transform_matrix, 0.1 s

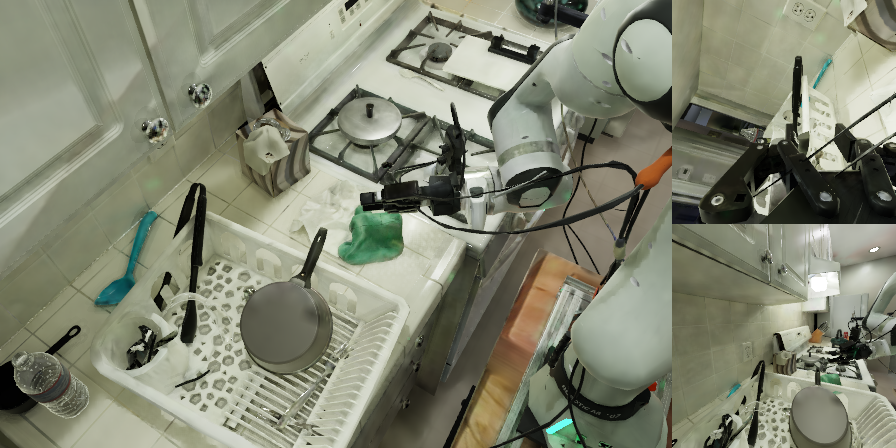R 451 -74 175, 84 52 -14, 11 -42 -90, 43. Camera 181 467 929, 31 -50 -81, -85 -52 0
matrix: 0.530 0.109 0.841 0.451 -0.741 -0.421 0.522 -0.074 0.411 -0.900 -0.143 0.175; gripper: 0.043

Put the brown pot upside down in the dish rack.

done
